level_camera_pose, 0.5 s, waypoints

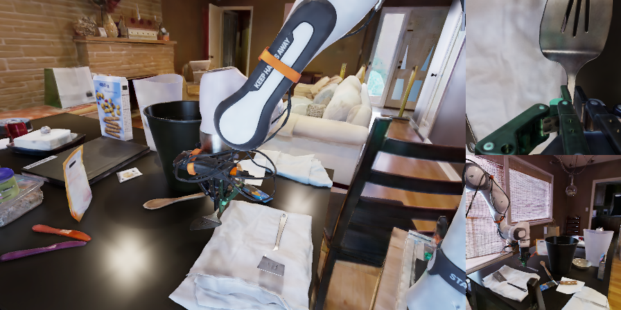R -20 393 545, 3 100 1, -91 2 41, 11. Camera 479, 2 41 91, 100 -4 0
R495598386503600501409502541011

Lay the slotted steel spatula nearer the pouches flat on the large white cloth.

R510601381500600500405501532000
